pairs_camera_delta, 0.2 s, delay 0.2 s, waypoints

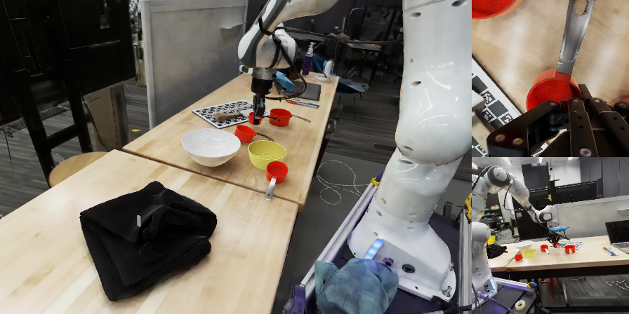R 78 -139 1045, -10 85 51, 8 52 -85, 5. Camera 469, 8 -85 -53

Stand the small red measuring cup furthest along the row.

position x=+17 y=-27 z=-10 rotation rx=+0.5 ry=+0.7 rz=-0.5 grip=-5
